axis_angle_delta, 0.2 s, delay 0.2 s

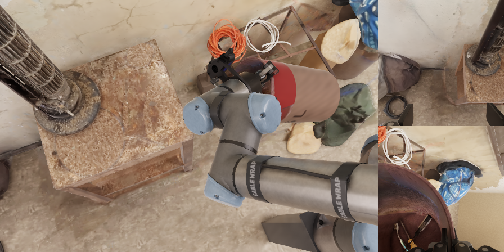R 440 -358 171, 27 -82 -51, 11 -50 86, 7. L 370 424 511, 47 1 -88, 0 -100 -1, 88. Camera 166 -10 1050, 24 -10 -97, -38 -93 0

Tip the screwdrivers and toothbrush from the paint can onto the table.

right position: 5.8 15.4 3.9; rotation: -0.71 -0.25 0.66 20.2; gripper: 0.0
